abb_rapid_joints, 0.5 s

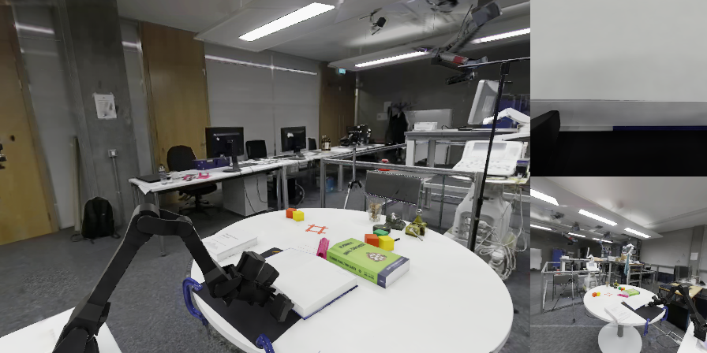R joints -22 126 58 35 -10 -7, 495 -164 31, 83 -14 -54, -16 -99 0, 86. Camera -35 -651 564, 69 70 -20, 71 -70 -4
MoveAbsJ [-21.7,125.5,57.7,34.8,-10.5,-6.7], vmax, fine, tool0;
g_MoveTo 86.0;

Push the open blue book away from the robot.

MoveAbsJ [-21.9,130.5,61.8,41.6,-13.1,-6.5], vmax, fine, tool0;
